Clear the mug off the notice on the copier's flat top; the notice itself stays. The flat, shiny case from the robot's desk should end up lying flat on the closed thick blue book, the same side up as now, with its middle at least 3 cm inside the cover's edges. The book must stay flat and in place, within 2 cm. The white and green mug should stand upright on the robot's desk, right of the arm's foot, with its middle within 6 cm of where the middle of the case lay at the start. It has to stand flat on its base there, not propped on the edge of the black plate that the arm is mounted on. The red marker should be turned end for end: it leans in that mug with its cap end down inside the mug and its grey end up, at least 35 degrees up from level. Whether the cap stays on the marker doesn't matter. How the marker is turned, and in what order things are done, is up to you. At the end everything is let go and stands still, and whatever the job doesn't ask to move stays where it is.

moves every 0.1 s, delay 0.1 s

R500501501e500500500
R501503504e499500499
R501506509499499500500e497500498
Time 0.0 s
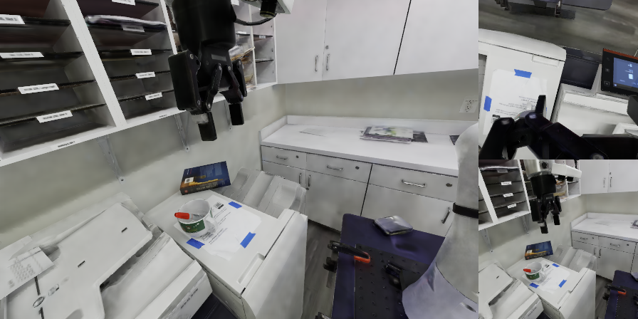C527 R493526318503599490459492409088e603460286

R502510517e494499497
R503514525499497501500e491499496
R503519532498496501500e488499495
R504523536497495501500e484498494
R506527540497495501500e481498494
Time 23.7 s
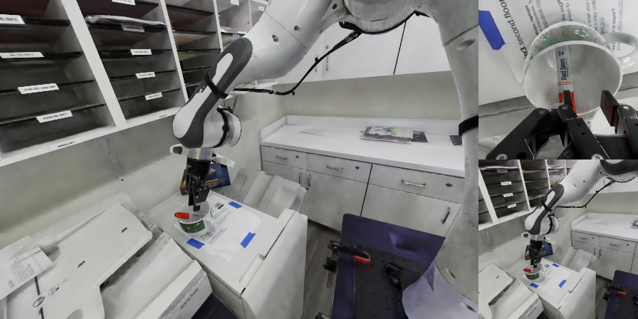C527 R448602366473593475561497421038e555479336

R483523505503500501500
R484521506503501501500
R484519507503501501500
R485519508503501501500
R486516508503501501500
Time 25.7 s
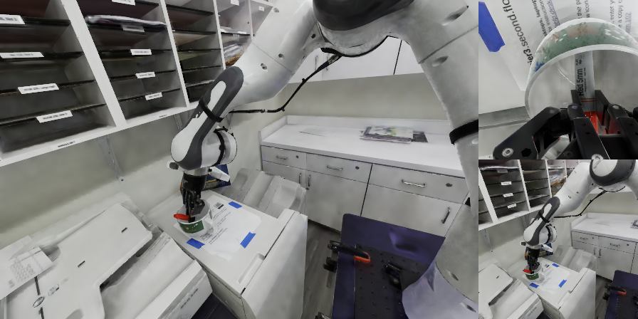C527 R442614366472593478561500421022e549486340

R500501503
R500501503
R500501503
R500501503
R500501503
R500501503
R500501503
R500501503
R500501503
R500501503
R500501503
R499490502501500499490
R498479501502500498490
R496463499506498493490
R496449495510497488490
R500443493514496483490
R504442492516496481490
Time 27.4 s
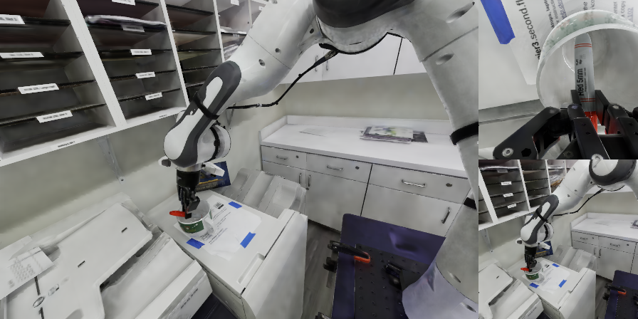C527 R439608366478596483563501422022e547485336

R516449490517496480490
R526457490517497480490
R539470490514498483490
R548480490511498486490
R555488489508499489490
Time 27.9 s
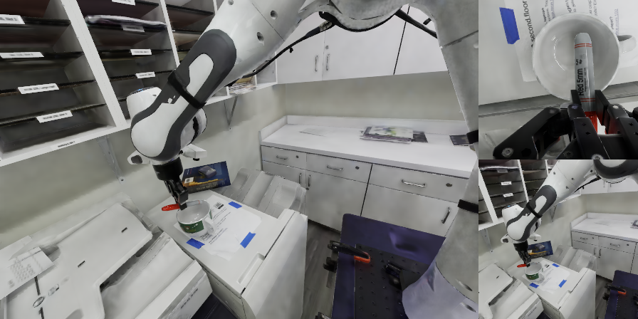C527 R443594361501600504568502427022e546478324

R561493488507499490490
R563495486506499491490
R563494484506499492490
R563494483506500493490
R562494483507500494490
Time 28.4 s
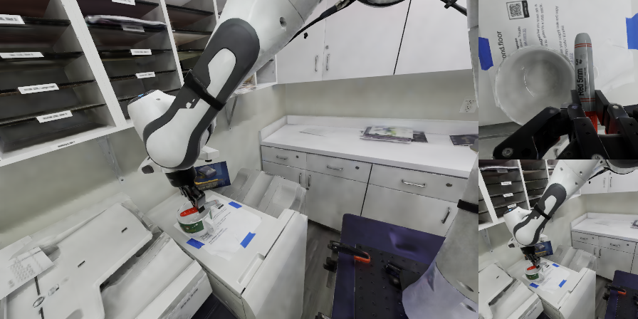C527 R458596358511599511569500428022e551473319

R560495483507499494490
R559497483507499495490
R556503483507499495490
R554508484507499495490
R547517485507498495490
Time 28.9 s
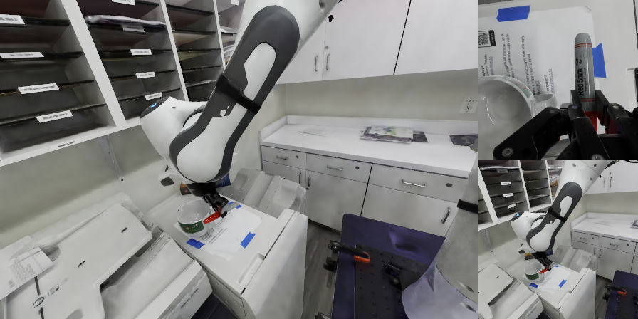C527 R476599353520596518570499429022e557468313

R541524487506498495490
R531531491505499496490
R522536494505499496490
R513538496503500497490
R507537497
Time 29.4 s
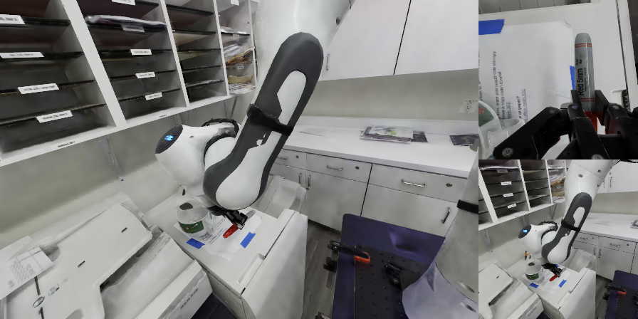C527 R487610350525593527572500431022e556468313

R504532498501500499490
R502520501
R501514502
R500511502
R501509502
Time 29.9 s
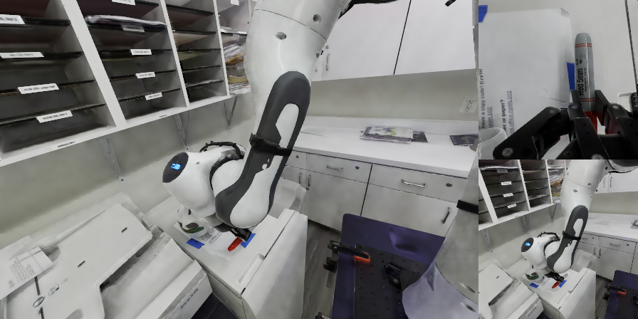C527 R488621349527592528573500431022e550473318

R501509501
R502508501
R501507501
R501507501
R501507501
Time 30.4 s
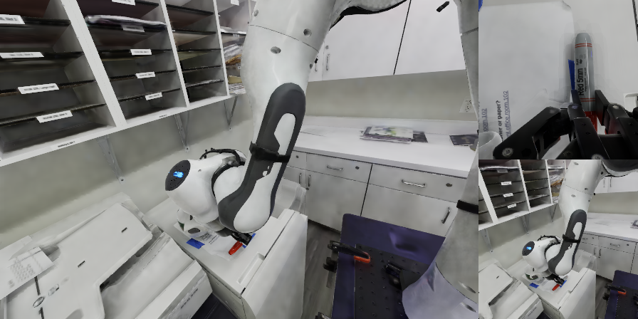C527 R488625350527592528573500431022e548475320

R501504501
R502501501
R501499501500501500521
R501497502500501500521
R502496502500501500521
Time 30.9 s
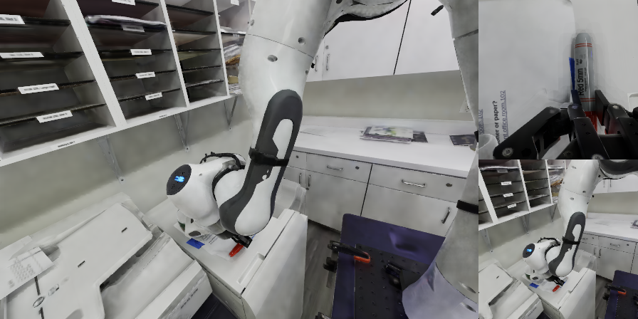C527 R488627349527592528573499431025e546476321

R503496501500501500514
R503497501500501500505
R503497500
R503497500
R503497500
R503497500
R503497500
R503497499
